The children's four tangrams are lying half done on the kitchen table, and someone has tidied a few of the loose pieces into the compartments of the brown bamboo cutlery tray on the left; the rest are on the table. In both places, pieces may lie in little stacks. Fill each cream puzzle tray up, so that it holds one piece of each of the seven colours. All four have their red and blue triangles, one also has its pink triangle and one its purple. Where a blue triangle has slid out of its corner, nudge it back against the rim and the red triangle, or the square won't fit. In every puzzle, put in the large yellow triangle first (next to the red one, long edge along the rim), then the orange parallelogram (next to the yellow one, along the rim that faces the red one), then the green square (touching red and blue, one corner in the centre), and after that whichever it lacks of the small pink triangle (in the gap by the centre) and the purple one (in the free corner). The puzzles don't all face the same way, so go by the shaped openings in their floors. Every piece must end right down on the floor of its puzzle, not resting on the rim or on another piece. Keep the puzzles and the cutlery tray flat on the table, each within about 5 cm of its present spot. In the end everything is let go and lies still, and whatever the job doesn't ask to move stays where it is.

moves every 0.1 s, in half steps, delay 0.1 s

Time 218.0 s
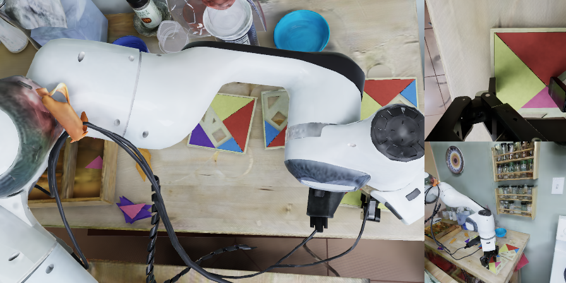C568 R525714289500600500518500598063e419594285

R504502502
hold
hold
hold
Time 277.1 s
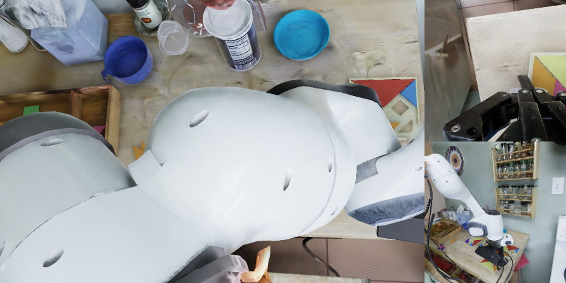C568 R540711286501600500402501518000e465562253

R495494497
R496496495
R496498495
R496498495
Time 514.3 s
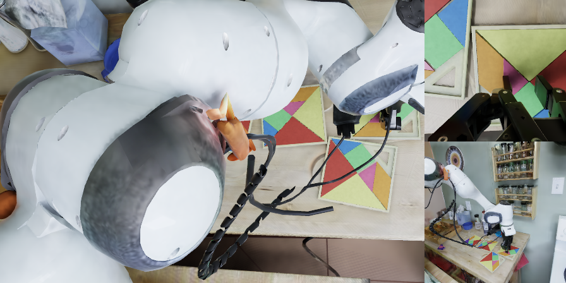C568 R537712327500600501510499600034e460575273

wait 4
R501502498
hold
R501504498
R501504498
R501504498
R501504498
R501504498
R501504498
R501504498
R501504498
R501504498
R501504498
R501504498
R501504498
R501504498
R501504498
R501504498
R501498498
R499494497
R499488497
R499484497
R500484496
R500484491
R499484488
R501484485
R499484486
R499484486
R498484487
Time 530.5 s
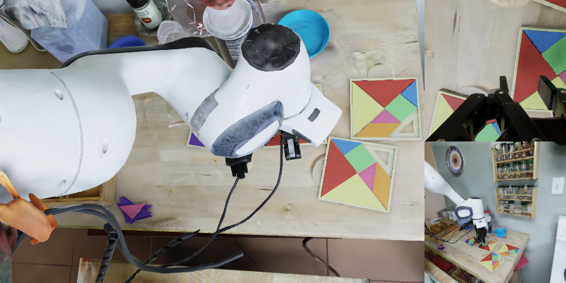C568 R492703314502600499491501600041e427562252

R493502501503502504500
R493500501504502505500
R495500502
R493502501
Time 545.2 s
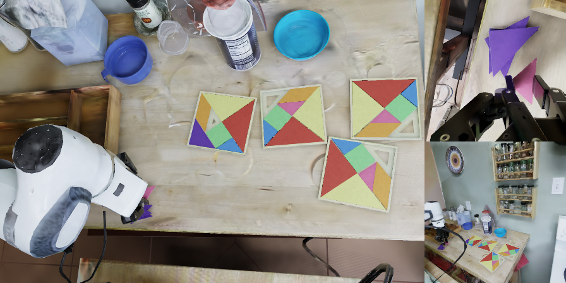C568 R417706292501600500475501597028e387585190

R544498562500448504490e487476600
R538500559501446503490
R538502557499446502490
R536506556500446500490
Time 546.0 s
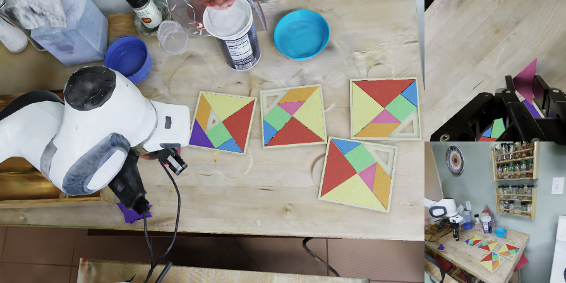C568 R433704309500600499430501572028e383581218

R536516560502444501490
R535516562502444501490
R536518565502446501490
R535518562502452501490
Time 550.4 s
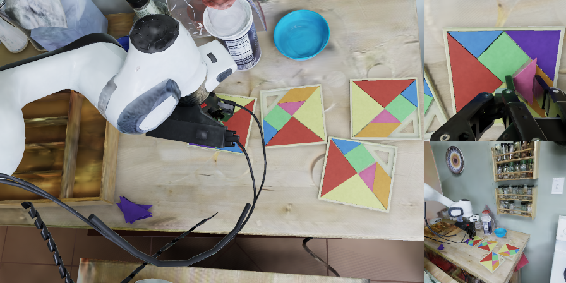C568 R450712330500600500403500524028e394579251

R505502503
R503500504
R502500505
R500500504
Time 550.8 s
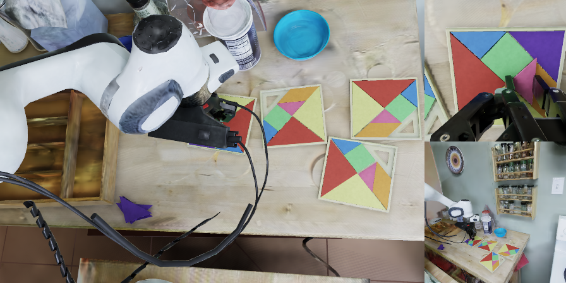C568 R451712330500600499403500523028e394579252

R500500504
hold
hold
hold
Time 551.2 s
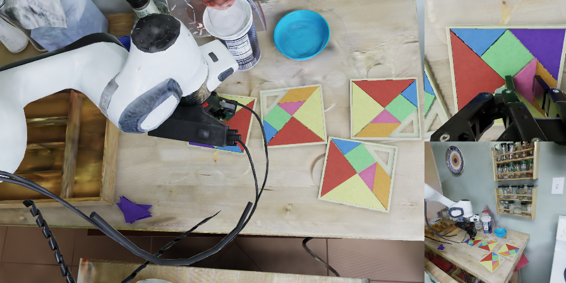C568 R451712331501600499403501523028e394580252

hold
hold
R498502499500500500514
R500502500500500500506
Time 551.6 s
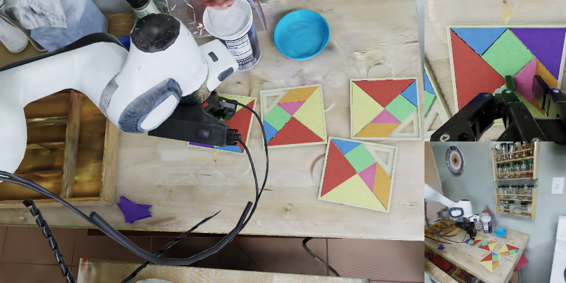C568 R451712331501600500403501523028e394580252

R500502500500500500505
hold
hold
hold
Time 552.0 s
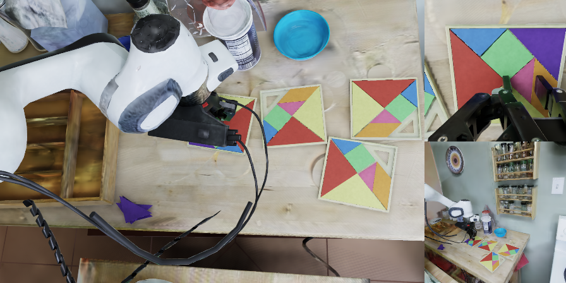C568 R451713331501600499403501523034e394580252

R503500499
R504500500
R505500498
R505500498
R505500498
R506500497
R505500498
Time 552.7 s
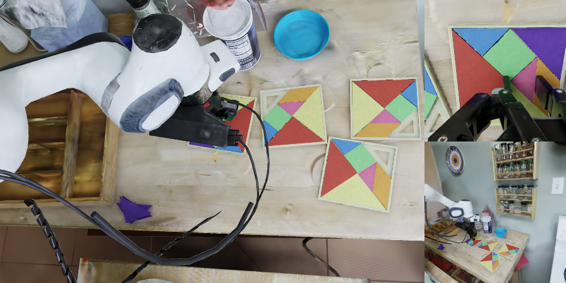C568 R452713331501600499403501524034e394580252

R504500497
hold
hold
hold
hold
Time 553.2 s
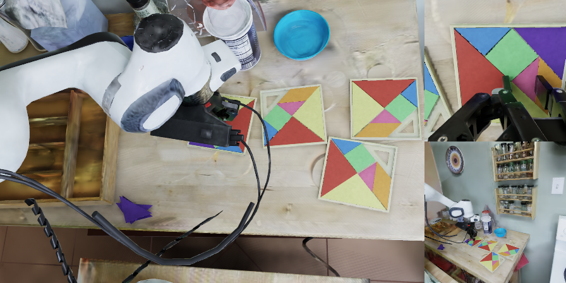C568 R452713331501600499403501523034e394580252

hold
R501502498
hold
R501504498
R502504496
R501504498
R503502499
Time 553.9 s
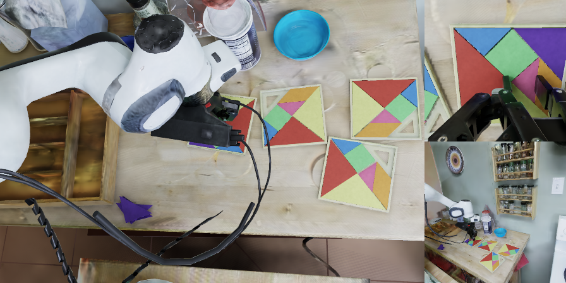C568 R452713331500600499403501523034e394580252

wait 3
R501494498
R501486498
R497478494500498500520
R491468488500494500520
R473466470500484500517
R454466450500476500508
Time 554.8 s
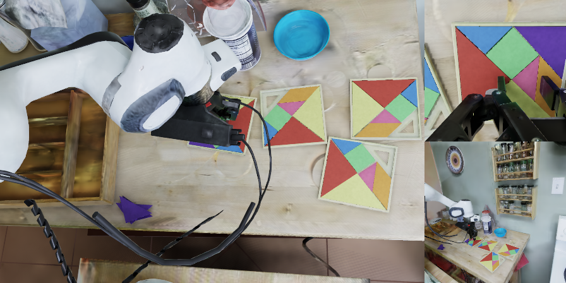C568 R452712331501600500402501522049e394580251

R437472432499464502500
R429476421499456502500
R432480420496452503500
R435482422496450503500
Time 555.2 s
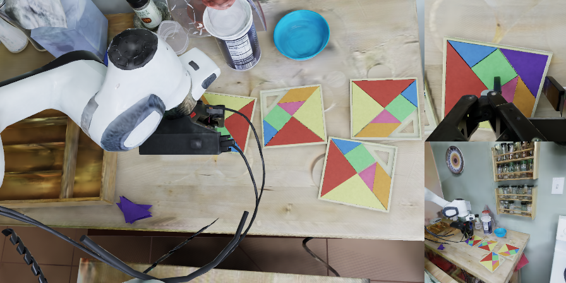C568 R444709324502600501400502504053e392577241

R440484429497448505500
R443484433497448505500e549446426
R446486437497448505500
R445488438498448504500
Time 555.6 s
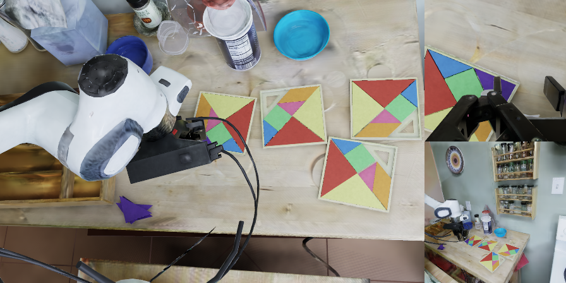C568 R436708314503600500402503478053e393572229

R446492439498448504500
R446494439498448504500
R448494440498448504500
R449496443498448504500
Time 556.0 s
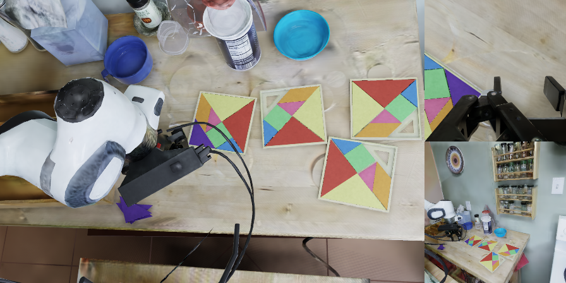C568 R428707306502600500411502454053e396569219

R447498442498446504500
R447498442499446502500
R444500440499448502500
R444500440501452503500
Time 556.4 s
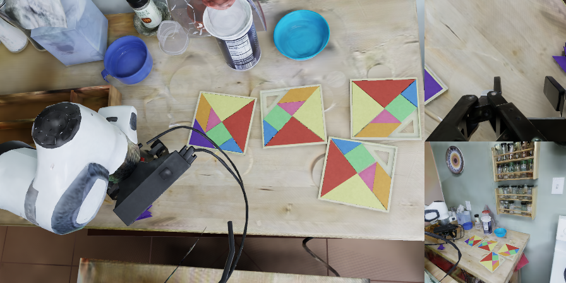C568 R420708297502600500427501431053e400567210

R456498456500466504500
R462498461500472504500e520496454
R467496469500478504500e516500458
R470496472502480505500
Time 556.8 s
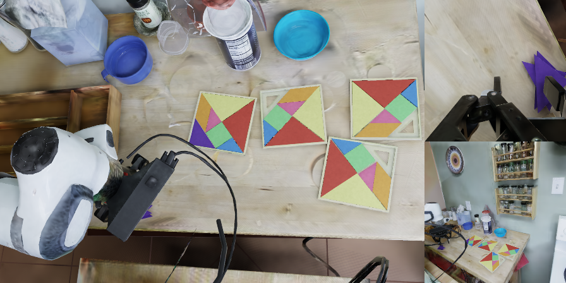C568 R413709290502600500442501418053e402566202

R476494480501486503500
R479492484501490503500
R480492487501492503500e499514459
R480492487501492503500e496518457
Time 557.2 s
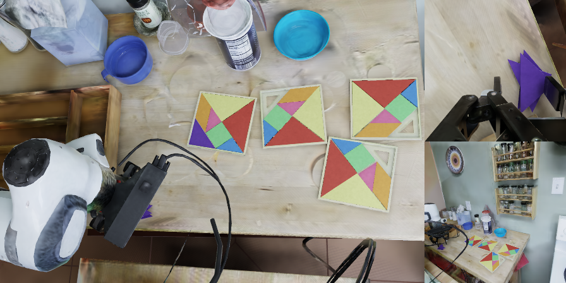C568 R410709286502600500449501414053e403567199

R481492485501492503500
R484492487501494503500
R483494484
R482494483499496502500e492524455
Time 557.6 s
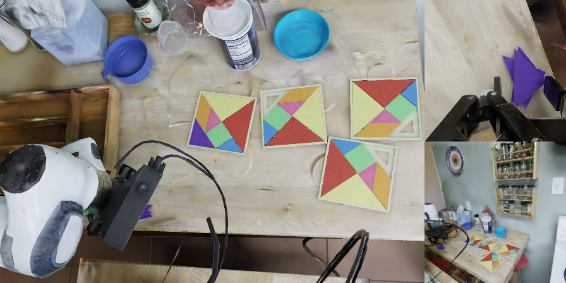C568 R408709285501600501452501412053e403568195

R483494484e488526455
R488494489
R489494494
R491494495
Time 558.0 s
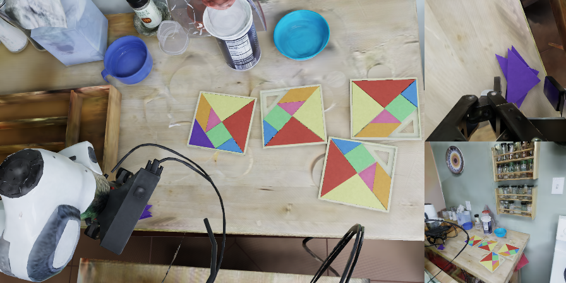C568 R407709284501600500453501412053e402570192

R491494495
R489494494
R490494497
R492494498
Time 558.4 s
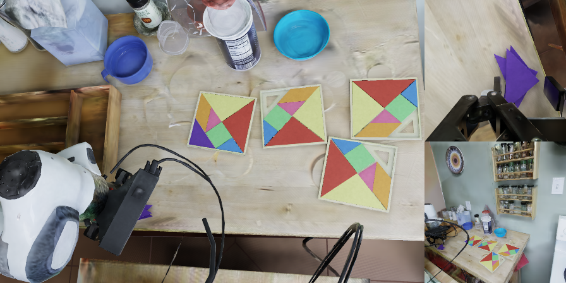C568 R407709283501600500453501412053e401571190

R496496500
R497496501
hold
hold
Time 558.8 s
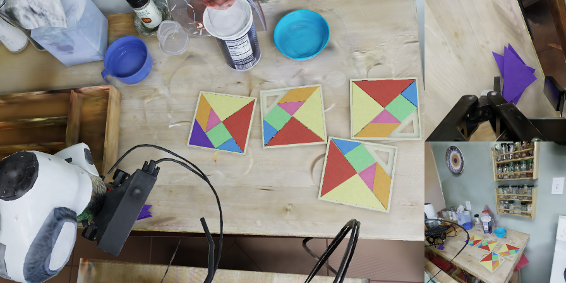C568 R406708283501600501453501411053e401572189

hold
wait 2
R497510496
R497516496
R497516496
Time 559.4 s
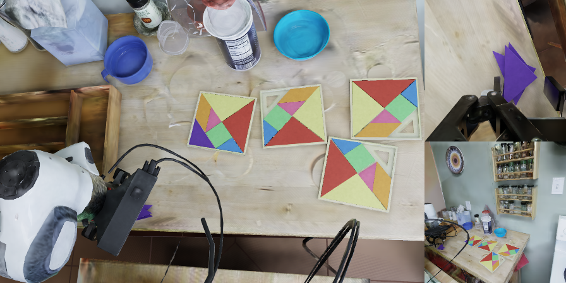C568 R406708283500600500453501412053e401572189

R499522497
R499524502e480504521
R502526505e478506524
R502524508
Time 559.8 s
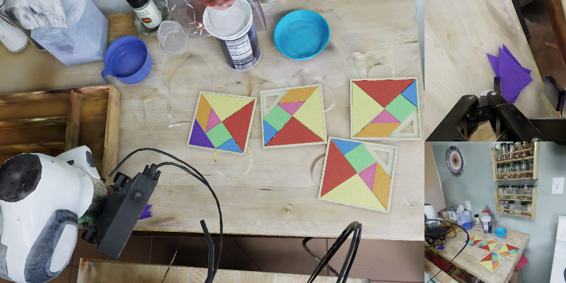C568 R406710281500600499452499412053e401572190

R501520512
R499514515
R499510515
R497506514
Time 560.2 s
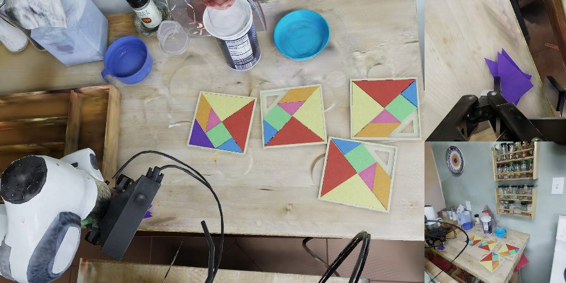C568 R406712281500600499452499412053e399573191

R498506512
R498506512
R498506512
R499506511
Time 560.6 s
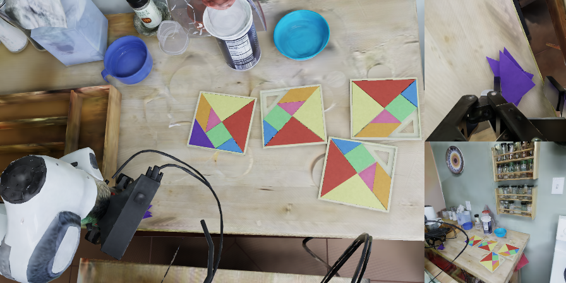C568 R406713282501600500453500412053e399573191

R499504506
hold
hold
hold
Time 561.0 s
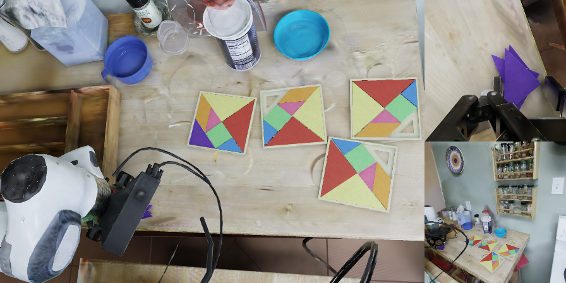C568 R406713283501600500453501412053e398573193

hold
hold
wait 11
R501500498500500500493
R501500498500500500493
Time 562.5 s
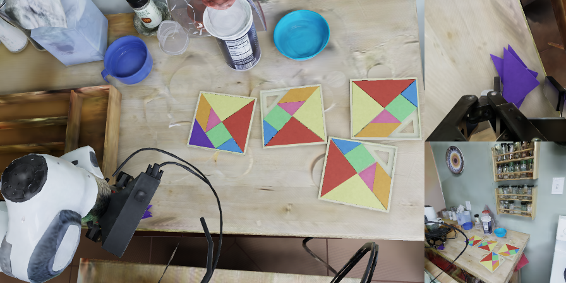C568 R406713283500600500453500412052e398572194

R501500498500500500495
hold
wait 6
R502498501500500500495
R502498501500500500495
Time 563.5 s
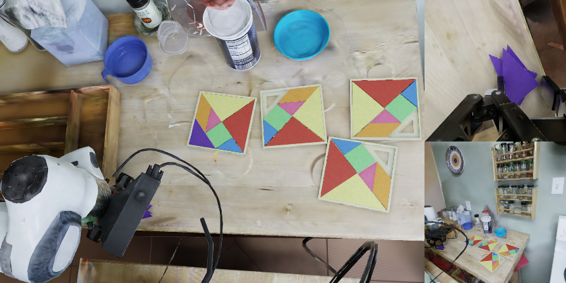C568 R406713282500600500453500412046e398572193

R501498503500500500495
hold
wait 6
R498500499500500500493
R498500499500500500493
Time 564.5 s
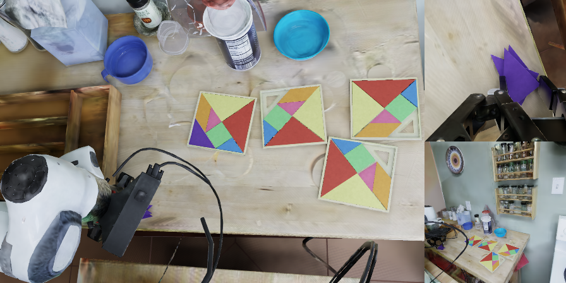C568 R406713283500600500453501412041e398572193

R499500497500500500494
hold
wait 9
R499492502
R499484502
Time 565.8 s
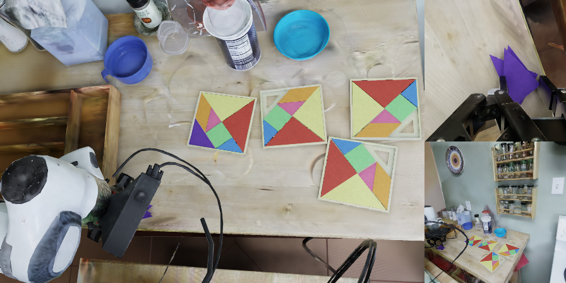C568 R406713283500600500453501412041e399572193

R506478506
R516474509499504497490
R538476523497514496490e487514495
R556480535498522495490e473514517
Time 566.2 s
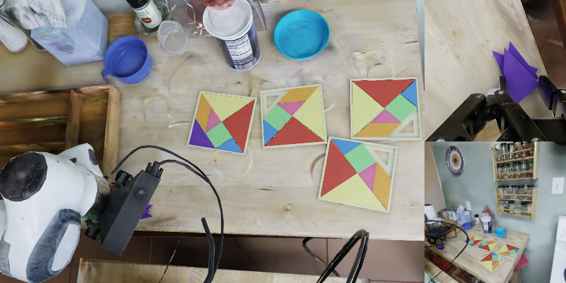C568 R406710284498600501452500412041e399572191

R572486548498534495490
R582490558497542496490
R563494548495536497490
R558496549495540497490
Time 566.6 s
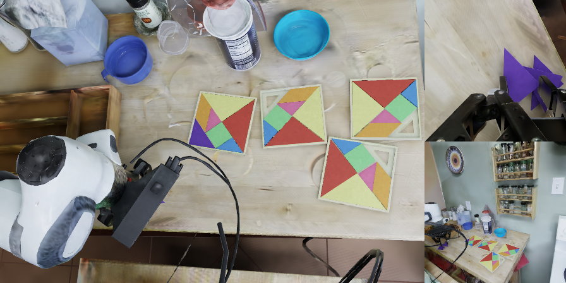C568 R416708290500600502440502420041e396574194

R555494554496544498490
R557496558496550498490
R561496560496552500490
R560500557494554499490
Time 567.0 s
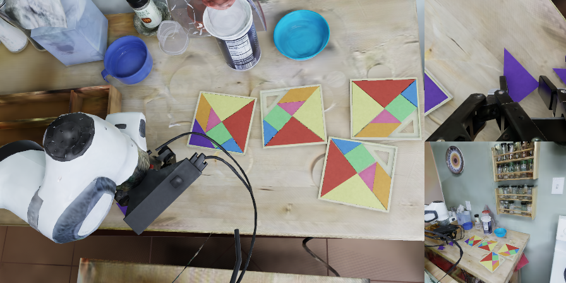C568 R425707296500600502426501433041e392574203

R558500556494556499490e477512594
R555502554494556499490
R555502554495554497490
R556504553495554497490
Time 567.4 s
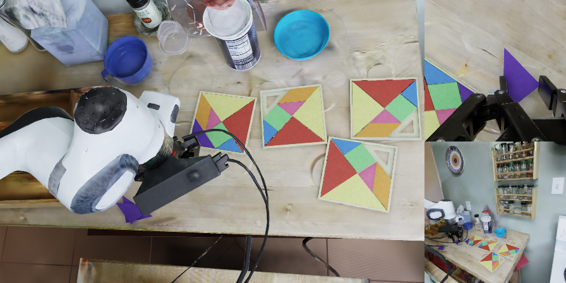C568 R436705304499600502409500459041e389575216

R556504553493554496490
R557506551493554496490
R558508552493554496490
R558508552493554496490
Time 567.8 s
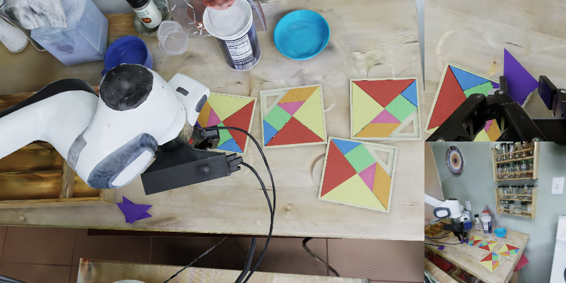C568 R444705311499600503401499486041e387577227

R558510552492556498490
R560510553494556499490
R562512554494556499490
R564514555494554499490
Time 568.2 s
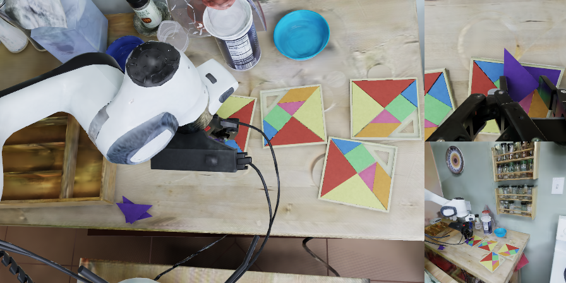C568 R454705318499600503401499513041e387580238

R564514555494554499490
R566516558494556499490
R569516562494556499490
R571518563493554501490e535532599
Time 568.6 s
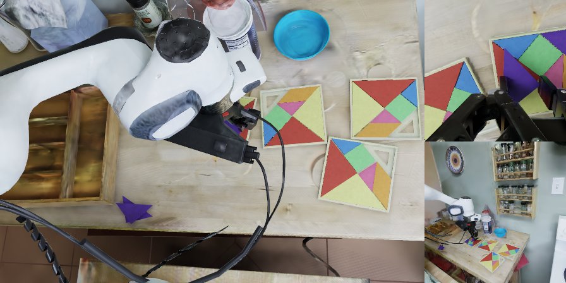C568 R464705326500600503408499540041e389584250

R567520561493548501490e539532592
R550518547493536501490
R542518541493528501490
R532518533493522501490
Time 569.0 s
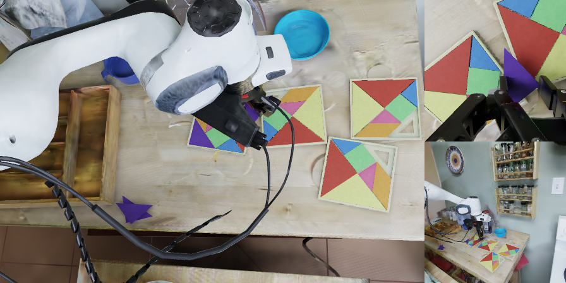C568 R474706334500600503419499559041e393588261

R528520529493520501490
R521520520493516501490
R518520517493512501490
R515520515493510501490
